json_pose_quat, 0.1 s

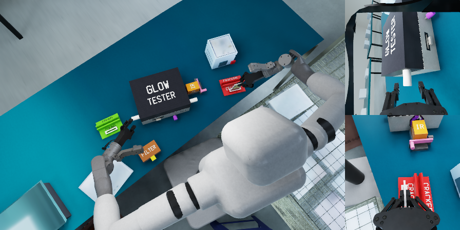R 365 -313 94, 15 76 -64, 98 -19 0, 4. L 396 294 126, 58 -73 -37, -50 4 -86, 43. Camera 64 237 1263, 24 -12 -96, -43 -90 1
{"right": {"position": [0.365, -0.313, 0.094], "rotation": [0.271, -0.699, -0.575, -0.327], "gripper": 0.004}, "left": {"position": [0.396, 0.294, 0.126], "rotation": [0.080, -0.415, 0.715, -0.557], "gripper": 0.043}}

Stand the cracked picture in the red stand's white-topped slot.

{"right": {"position": [0.365, -0.314, 0.094], "rotation": [0.270, -0.700, -0.575, -0.327], "gripper": 0.000}, "left": {"position": [0.398, 0.297, 0.127], "rotation": [0.081, -0.410, 0.718, -0.556], "gripper": 0.042}}
